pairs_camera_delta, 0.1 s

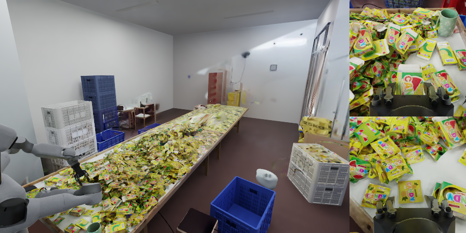R -846 711 1308, -10 68 72, 98 -5 18, 63. L -720 556 1415, 55 83 -12, -52 22 -83, 55. Camera 1059, 0 -97 -26

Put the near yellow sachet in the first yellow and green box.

R: position x=+2 y=+2 z=+0 rotation rx=-0.1 ry=+0.1 rz=+0.1 grip=+1 | L: rotation rx=+0.0 ry=+0.0 rz=-0.1 grip=-42
